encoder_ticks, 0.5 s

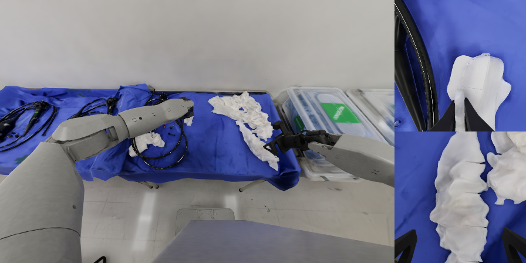R joints -30 -83 58 120 -77 -39 -9, 464 -324 128, 42 26 -87, 53 -85 1, 88. L joints 68 33 -94 -76 128 15 -60, 718 152 48, 44 15 -88, 26 -96 -4, 9. Torso joints -231. Camera 160 62 716, 54 0 -84, 0 -100 -1
1711,1104,2712,3417,1175,1601,1948,88,2819,2428,974,1181,3500,2214,1370,9,-231

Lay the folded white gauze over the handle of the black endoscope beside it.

1732,1133,2733,3382,1212,1632,1953,90,2898,2399,838,1218,3635,1978,1369,0,-192
